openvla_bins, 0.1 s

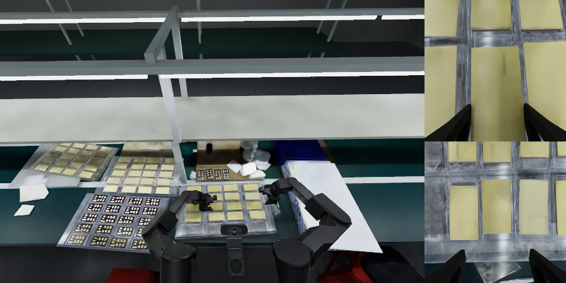R 339 365 1163, -38 64 67, -3 -73 68, 64. L -5 432 1216, 59 54 60, 1 73 -68, 53. Camera 1256, -1 -68 -73

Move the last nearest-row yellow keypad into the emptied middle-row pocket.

128 128 128 128 128 128 168 128 128 128 128 128 128 117
